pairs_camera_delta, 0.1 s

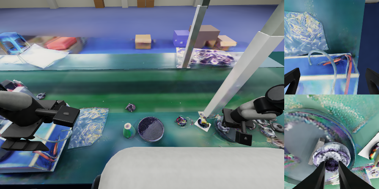R 402 145 526, 5 57 82, -97 -17 18, 17. L -263 114 327, 2 70 72, -2 72 -70, 89. Base. Camera 528, -1 -69 -72

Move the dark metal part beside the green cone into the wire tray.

R: position x=+0 y=+0 z=+1 rotation rx=+0.1 ry=+0.1 rz=+0.0 grip=-17 | L: position x=+0 y=+0 z=+0 | base forward=+0 left=+0 turn_left=+0.0
